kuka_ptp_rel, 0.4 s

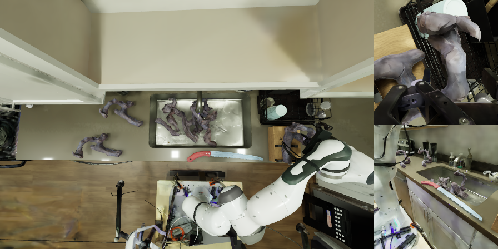R joints -36 22 -25 -77 42 106 40, 509 -531 253, 53 10 -84, 82 -31 48, 69. Camera 420 54 1150, 9 6 -99, 5 -100 -6

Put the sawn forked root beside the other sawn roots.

PTP_REL {A1 0.09, A2 0.08, A3 -0.15, A4 0.10, A5 0.00, A6 -0.15, A7 -0.09}
GRIP(7.9)
